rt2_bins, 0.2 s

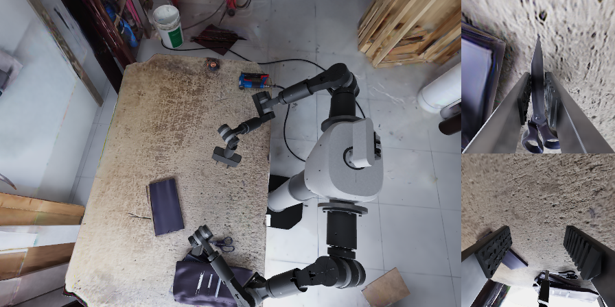R 513 -16 189, 19 14 -97, -97 17 -17, 59. L 554 409 34, -8 2 -100, -11 -99 -1, 15. Camera 419 311 1436, 5 -30 -95, -99 -16 0

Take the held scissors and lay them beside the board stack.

0 128 128 128 128 128 128 65 128 129 125 128 128 128 255
